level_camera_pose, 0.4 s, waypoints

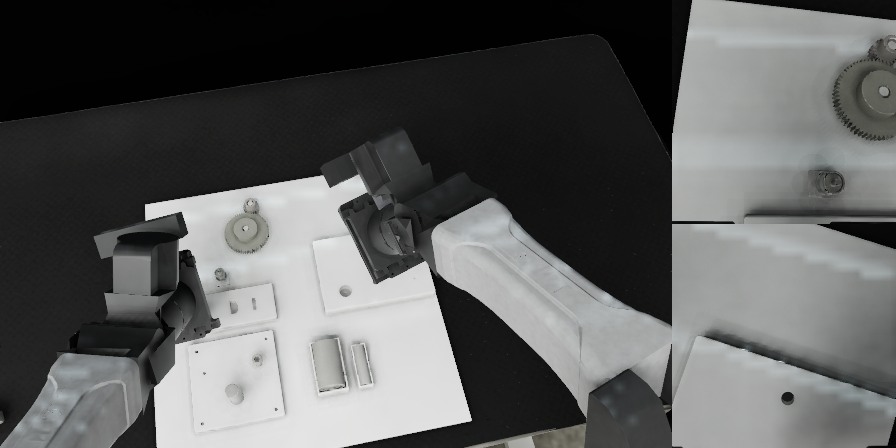R 63 700 297, -20 91 37, 88 0 48, 27. L -177 727 243, 0 79 61, 97 -15 20, 7. Camera 763, 0 89 46, 100 0 0
R516675324480591537588500548027 L456682311500579561597485520007

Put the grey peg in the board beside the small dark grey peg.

L457682309490576565598497519000
